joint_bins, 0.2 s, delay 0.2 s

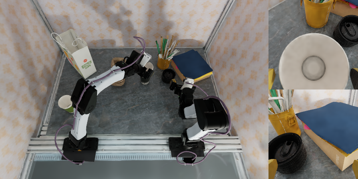R joints 4 89 11 63 11 12, 363 -310 103, 96 -12 -24, -16 -98 -14, 93. L joints -37 118 99 -25 0 2, 431 -74 161, 54 -47 -70, -66 -75 0, 92. Camera -176 -15 970, 49 1 -87, 0 -100 -1

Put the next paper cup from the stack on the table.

128 128 128 128 128 128 255 128 127 127 128 128 128 254
